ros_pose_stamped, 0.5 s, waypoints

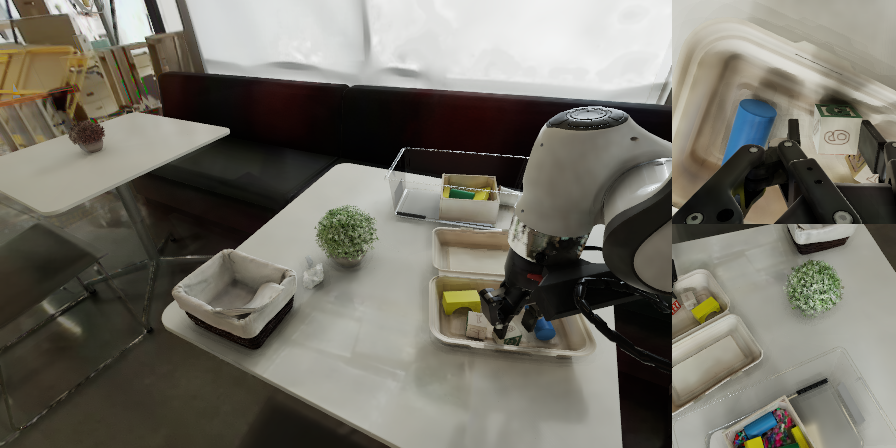R 328 6 38, 3 -1 -100, 61 79 1, 47. Camera 270 464 523, 56 -61 -56, -77 -64 -8
pose: {position: {x: 0.3283, y: 0.0056, z: 0.0377}, orientation: {x: 0.322, y: 0.947, z: 0.000, w: 0.014}}
gripper: {position: 0.0469}

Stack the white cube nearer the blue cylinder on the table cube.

pose: {position: {x: 0.3319, y: 0.0073, z: 0.0301}, orientation: {x: 0.329, y: 0.944, z: -0.003, w: 0.013}}
gripper: {position: 0.0477}
